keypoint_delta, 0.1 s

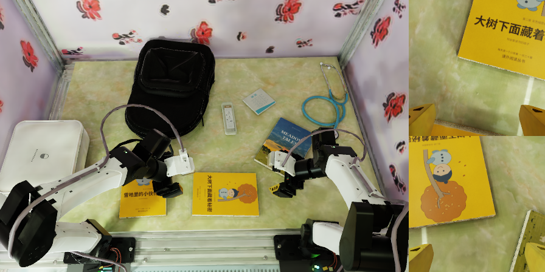R 214 864 367, -65 75 15, 16 -6 99, 76. L -83 867 362, 47 87 16, 24 5 -97, 69. Camera 942, 0 86 51, 100 0 0

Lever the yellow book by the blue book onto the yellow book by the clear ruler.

R495499490501494483486503477 L510496498494499488510504483
